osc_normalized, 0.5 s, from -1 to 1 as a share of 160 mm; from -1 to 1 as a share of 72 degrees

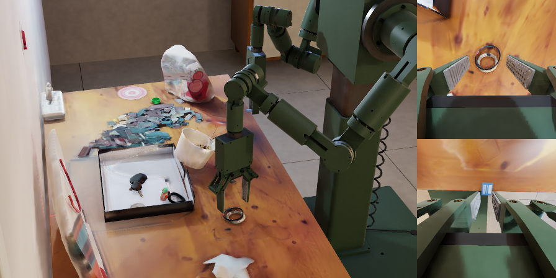R 250 -257 11, 0 0 -100, 1 -100 0, 24. L 477 307 40, 0 0 -100, -93 -36 0, 72. Camera 867 1697 1106, -19 -84 -51, -97 23 0

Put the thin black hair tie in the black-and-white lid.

[0.000, 0.000, 0.000, 0.001, 0.005, -0.001, 0.72, -0.006, 0.007, -0.160, -0.002, 0.004, -0.012, -0.10]
